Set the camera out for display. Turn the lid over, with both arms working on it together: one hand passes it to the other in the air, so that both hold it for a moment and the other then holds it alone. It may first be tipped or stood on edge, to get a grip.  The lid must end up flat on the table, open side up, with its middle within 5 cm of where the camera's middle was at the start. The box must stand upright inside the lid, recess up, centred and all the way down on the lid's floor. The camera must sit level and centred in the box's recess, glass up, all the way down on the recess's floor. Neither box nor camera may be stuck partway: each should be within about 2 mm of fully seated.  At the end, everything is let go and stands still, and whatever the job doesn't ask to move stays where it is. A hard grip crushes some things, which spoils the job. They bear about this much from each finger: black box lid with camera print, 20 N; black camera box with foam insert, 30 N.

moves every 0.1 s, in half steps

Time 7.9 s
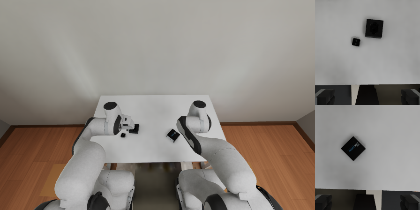C552 R563708359502600499600498506079e566622244 L440709355501600500600499501078e440623240

R500506504498502500466 L510506501500494500467
R499512508498504502467 L520512502500486498467
R496526516496510501482 L542526505498470498482
R495540524492514503500 L562540508499458496500
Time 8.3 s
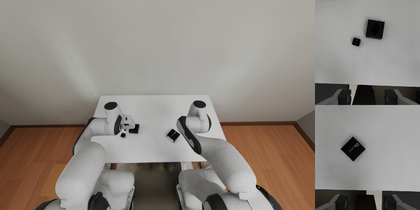C552 R563709359502600499600498504042e566622245 L442709356502600501600498509043e441623240

R494554530489518505507 L577554510497450494506
R492564535487520506500 L583564510495446493500
R491564539485522506500 L583566512495444493500
R493562541485522506500 L583566512495444491500
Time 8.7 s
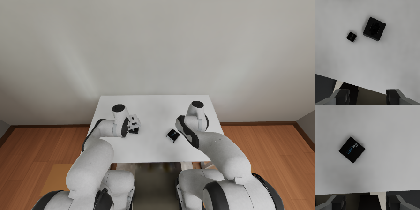C552 R563716362500600495600499496045e566619254 L453716357504600501594496535043e443621245

R493560541485522506500 L581564514495444491500
R493560541485522506500 L581564512493444491500
R493560539487522506500 L581564512493444491500
R493560539487522506500 L581564510495444491500
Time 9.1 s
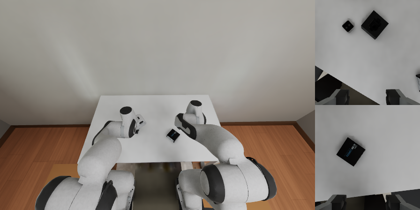C552 R562723367498599490599501487045e566616266 L464723359507600501580493560043e445619252

R491560539487522506500 L583562512495442493500
R491560539487522506500 L583562510495442493500
R491560541487522506500 L583562510493442491500
R491560541487522506500 L585560512493444491500
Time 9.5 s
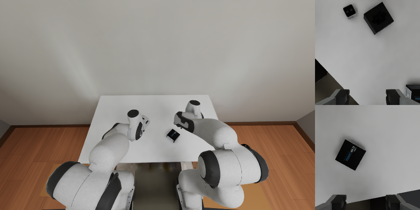C552 R561731371494599486598502478045e565616277 L475731360509600503560492580043e448617261

R493560539487522506500 L585560514493444489500
R493560539487522506500 L587560517493444489500
R493562539487522506500 L587560517493442489500
R493562539487522504500 L587562517493442489500
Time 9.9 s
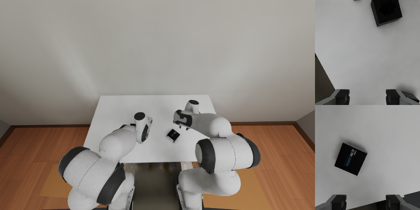C552 R560738375491598481595503469045e565617288 L486738361511599505535491593043e450616271

R491562539487522504500 L587562517493442489500
R491562539487522506500 L587562517493442489500
R491562539487522506500 L585562516493442491500
R493564539487522506500 L580562518493444491500
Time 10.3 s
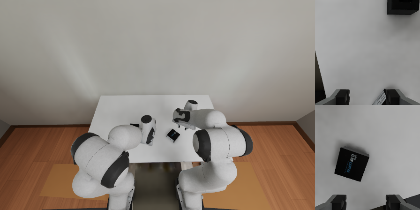C552 R559745379487597477592503460045e565619299 L498745362514599508506491599043e452617283

R493564539487522506500 L580562520493444491500
R493564539487522506500 L580564520493444491500
R493564539487524506500 L582564520493444491500
R493564541489524505500 L584564518493446491500
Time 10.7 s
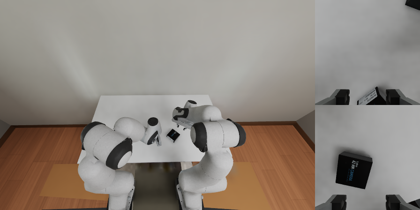C552 R558752383483595474588502452045e566623309 L509752364514598511477493597043e454620297

R493564539489522505500 L585566516493446491500
R493564539489522505500 L583566516495446491500
R493562539489522507500 L581566516495446491500
R493558537489522507500 L575562515497450494500
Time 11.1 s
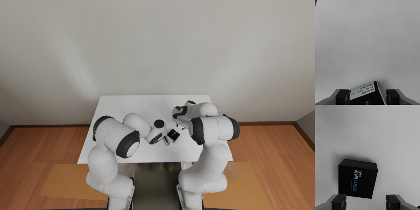C552 R558760388479594471583501444045e566627318 L520759366515598513451496587043e460625307

R494548532491518505500 L559550513497462496500
R495542526491516505500 L549544514498468498500
R493536521491514505500 L540538515498474498500
R494532519493512505500 L535534514500476498500
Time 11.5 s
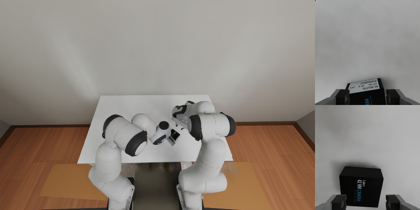C552 R557765391476593470579501439045e566631323 L528764367515598513437499577043e467629311

R494528517493512505500 L531530512500478498500
R494526515493510505500 L527528509500482498500
R495520511494508503500 L521524509500488500500
R495520509494508503500 L519524508500488500500
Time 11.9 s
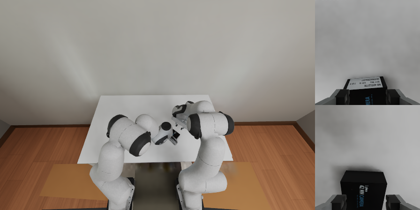C552 R557767392475592470578500437045e566633326 L531766367514598515431499572043e471632312

R493518509493508505500 L517522508500488500500
R493518509493508505500 L519524506500486498500
R493520509493508505500 L519524506500488498500
R495518507495508505500 L516522504500490498500
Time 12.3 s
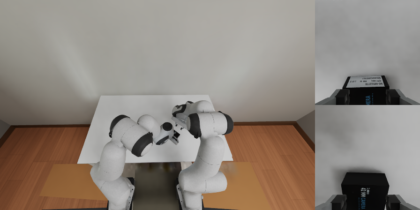C552 R557768393475592469577500436045e566634327 L533767368514598515427500568043e473633312

R495514505496506503500 L511518505500494500500
R496512503496506503500 L507516505
R496510503496506503500 L505512505
R496508503496506503500 L504512502
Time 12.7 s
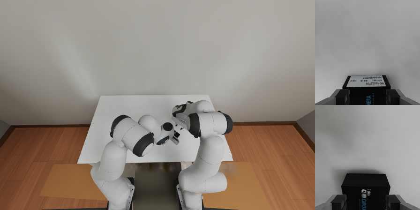C552 R557769393474591469576500435045e567635328 L534768368514598516426500567043e474633312

R496508503496504503500 L504512502
R496506503 L504512502
R496504501 L504510502
L504506502
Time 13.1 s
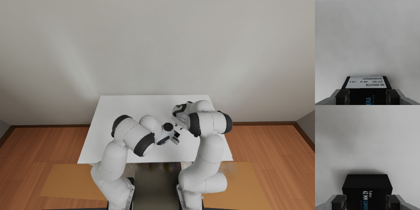C552 R556770394472591468575500434045e567636329 L534769368513598515425500567043e475634313

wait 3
L498496498
L498496498
L498496498
L498496498
L498496498
L498496498
L498496498
L498496498
L498496498
L498496498
L498496498
L498496498
L496498498
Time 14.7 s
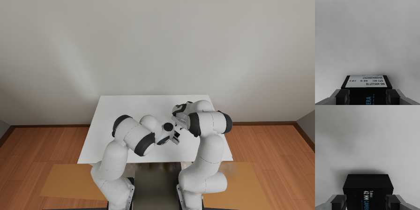C552 R556770394472590468575500434045e567636330 L534770369514598516425500567043e476635313

L496498498
L497500496
L496500498
hold
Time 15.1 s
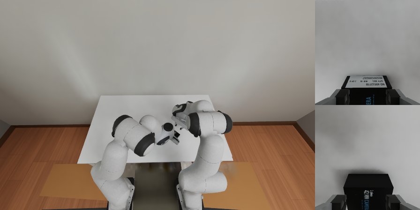C552 R556770394472590468575500434045e567636329 L534770369513598516425500567043e476634313

hold
hold
hold
hold
hold
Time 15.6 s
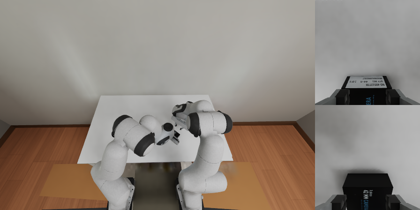C552 R556770394472590468575500434045e567636330 L534770368513598516425500566043e476634313

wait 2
R502510502 L500510500
R504520502 L500518500
R504540502 L500536498
R505556505 L500552498
R505558507 L504552499
R503564508 L508558501
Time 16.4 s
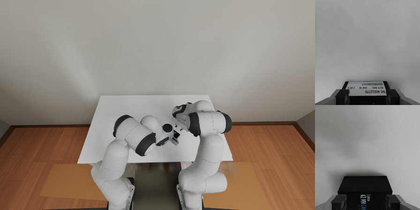C552 R557773393473591468574499433045e567637331 L533773367513598515425500566043e477636314

R503562510 L510556503
R500558514 L511552507
R500552516 L513546510
R494544515 L518540516
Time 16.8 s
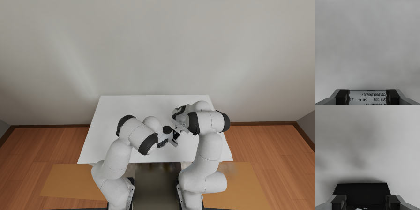C552 R557778391473591467574498433045e567639333 L532778366513598515425500566043e480639315

R490540513 L522534519
R486536512 L525532523
R488532513 L524528521
R487530510 L522526521
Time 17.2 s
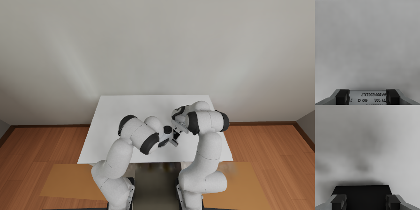C552 R557780391473591467574498433045e567640334 L533779368513598515425500566043e481640317

R487528506 L522524519
R489526509 L518522516
R491524509 L516522514
R493524509 L515522512
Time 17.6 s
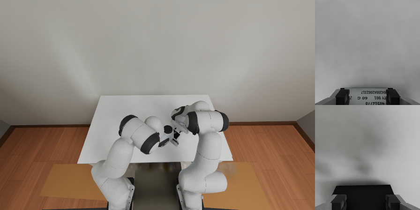C552 R556780391473590467574498433045e567641335 L534780369513598515425500566043e481641317

R493524509 L513520510
R493524509 L513520510
R493522507 L513520510
R495516507 L511520509
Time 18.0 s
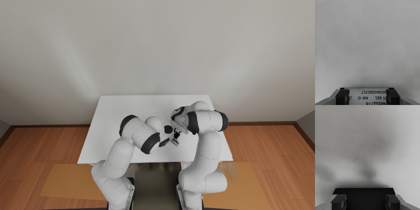C552 R555783391472591468575499433045e567642336 L535781369513598515425500566043e482642318

R497508510 L509516507
R499502510 L505510505
R501498508
R500496504 L500496502
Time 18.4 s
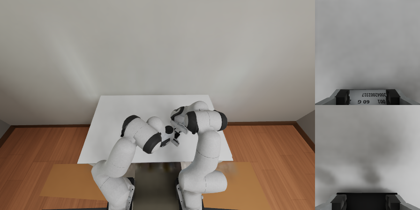C552 R555784392472591468575500434045e567643337 L536783370513598515425500566043e484644319

R500496500 L496492500
R500496496 L496492500
R500496496 L496492498
R500498496 L496492498
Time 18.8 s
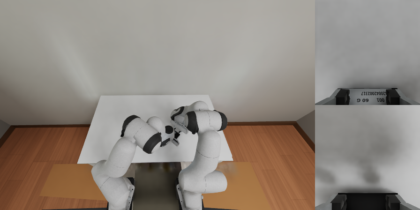C552 R555784392472591468575500434045e567643337 L536783371513598516425500567043e484644319

R500498496 L497494496
R500498496 L497494496
R500498498 L497494496
L497494496
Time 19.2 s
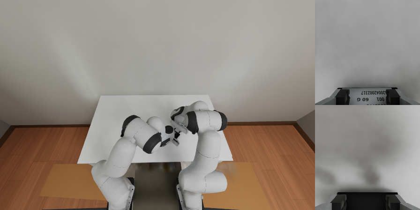C552 R555784392472590468575500434045e567643337 L536783371514598516425500567043e484644319

L497494496
L497496496
L497498496
hold
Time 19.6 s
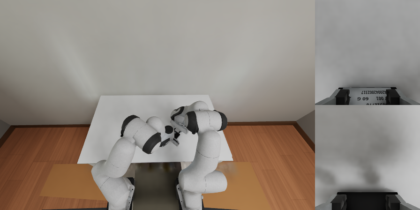C552 R555784392472590468575500434045e567643337 L536782370514598516425500567043e483644318

hold
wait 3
R488498484 L509502509
R476498469 L516502518
R476498469 L516502518
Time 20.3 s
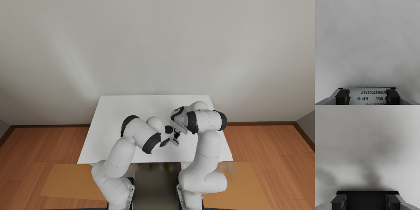C552 R554784391471590467575500433045e567643337 L536782370514598516425500567043e483643318

R481496473 L516502516
R488494482 L512504514
R492494485 L513504512
R494490487 L511504511
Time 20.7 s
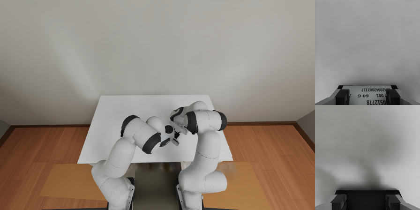C552 R553784390472591468575500433045e566642336 L536782370513598516425499567043e483643318

R495486489 L511504511
R495482489 L511504511
R495478489 L511504511
R493472489 L513504512
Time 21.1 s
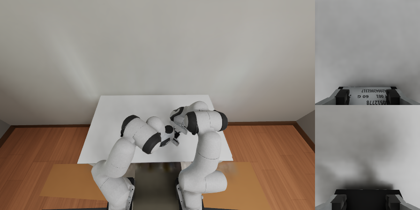C552 R553782390472591469575500433045e566641335 L536782370513598516425499567043e483643318

R493468489 L512504514
R492464487 L512506514
R492464485 L513506512
R488464480 L511508509
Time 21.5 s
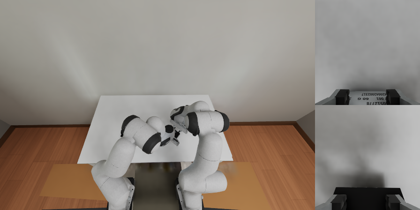C552 R553778391472591470575502434045e566638332 L536782371512598515425499566043e483644318

R487466476 L511510507
R485470474 L511510507
R481472472 L511510507
R480474469 L511512507
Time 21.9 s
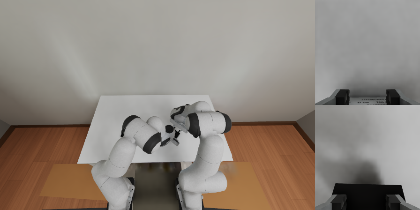C552 R552773390471591470575502434045e566635329 L536783371512598515426499567043e484644319

R478476469 L511512509
R476480467 L511514509
R476482467 L511516509
R474486465 L511516509
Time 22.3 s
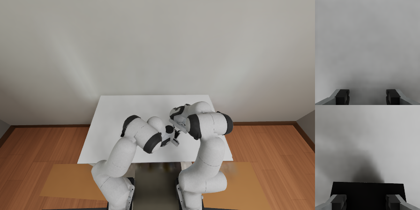C552 R550769387472591470575502434045e565632325 L536785370511598514426499567043e484645319

R474488463 L511518509503498494500
R472492462 L509516507503498494500
R472494462 L509514507505498495500
R470496462 L505510505505498495500
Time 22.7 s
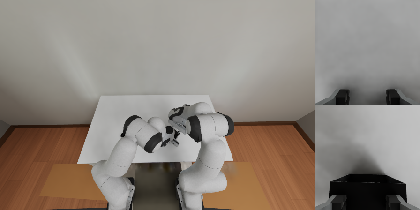C552 R547767383472591469576501435045e564630322 L536787370511598514426499567043e485646320

R470498462 L502506500505498495500
R470500462 L495500493505498495500
R474502465 L490496487505500495500
R480506469 L488492484
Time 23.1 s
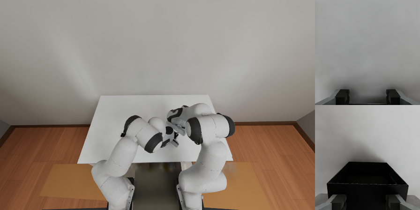C552 R543765379471590468576501435045e563628319 L536787370513598515426500567043e485647321

R485508476 L482492480
R490508485 L477494475
R491506489 L473492471
R489508489 L470492468
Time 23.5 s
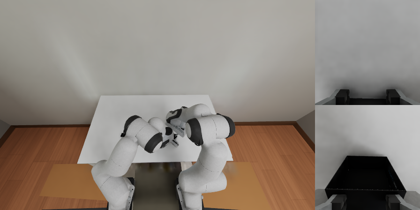C552 R541766376471590467576500435045e562627318 L535788369514598515426500567043e485647321

R489508489 L468490468
R489508491 L469488470
R491508493 L473488475
R495510495 L477488477
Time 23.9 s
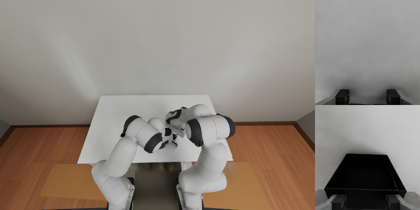C552 R540765375471590467576500435045e562627317 L534788367514598515426501567043e485646320

R496510498 L480488481
R496510500 L480490481
R498510500 L482490482
R498510500 L480492481
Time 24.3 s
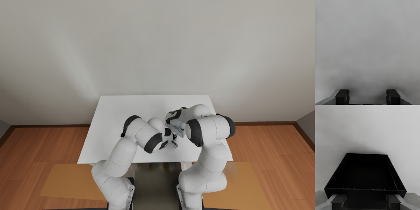C552 R540765375471590467576500435045e562627317 L533787367514598515426500567043e485646320

R498510500 L482492484
R498510500 L487492488
R498510500 L495494495
R498510500
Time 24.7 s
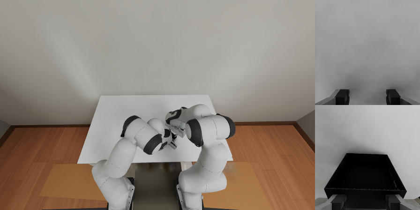C552 R540765375471590467576500435045e562627317 L531786365514598516426500567043e485644318

R498510500
R498510500 L502504502
R498510500 L502506502
R498510500 L502506502
R498510500 L502506502
R498510500 L502506502
R498510500 L502506502
R498510500 L502506502
R498510500 L502506502
R498510500 L502506502
R498510500 L502506502
R498510500 L504504502
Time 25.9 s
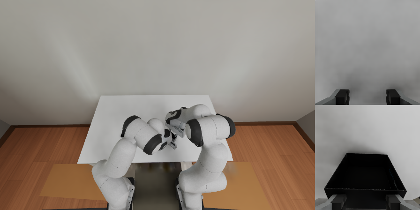C552 R540765375471590467576500435045e562627317 L531786365514598516426500567043e485644318

R498510500 L504502502
R498510500 L504502502
R498510500
R498510500
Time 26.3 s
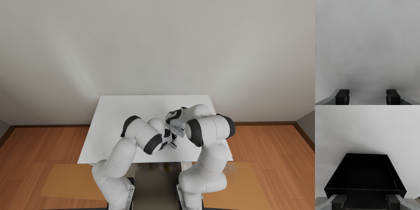C552 R540765375471590467576500435045e562627317 L531786365514598516426500567043e485645318

R498510500
R498510500
R498510500
R498504500 L498486498500498500521
R498498500 L495474493500498500521
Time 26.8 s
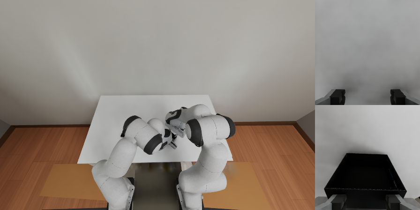C552 R540765375471590467576500435045e562627317 L531786365514598516425500567060e485644318

R498486500 L490446487500500500511
R500474502 L484418480
R510462515 L477396473
R522454531 L470384464
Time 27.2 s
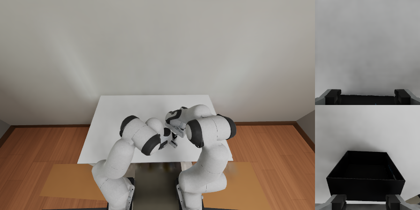C552 R540763374471590468575500434045e562626315 L531780366515597517425500566063e482640315

R540452549 L474392467497516506500
R557454563 L477406471497532508500
R569466577498504498500 L484426480497546510500
R577478582496504500500 L487440490497552510500
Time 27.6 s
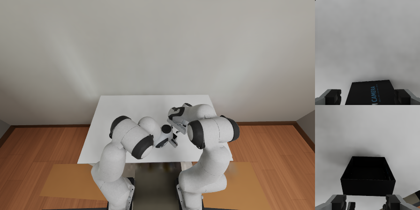C552 R545756380469590469574502432045e564625313 L531767363514598514435499576063e473631309

R578490584494504501500 L488450497499556510500
R578502586494502503500 L492454501499556510500
R578512590492500503500 L496454503499556510500
R577518592492500503500 L499454506499556510500
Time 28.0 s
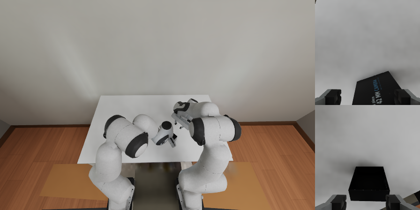C552 R553753390465588470570504429045e567627317 L531762364514599510457497590063e468629310

R579520592490500503500 L503462508499556510500
R581520593490500501500 L505470511501556510500
R578520588492500501500 L506478513501556512500
R575518582492500503500 L508486513499558512500
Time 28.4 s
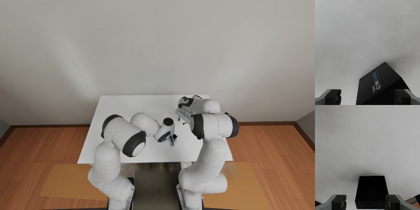C552 R561753400461586468568504427045e570632324 L533759366512599507483496598063e466628310

R562518566492500503500 L510490515499558512500
R552518553489502505500 L512496520499558510500
R543518542489502505500 L511502522499558510500
R536518537491504505500 L511506524501558512500
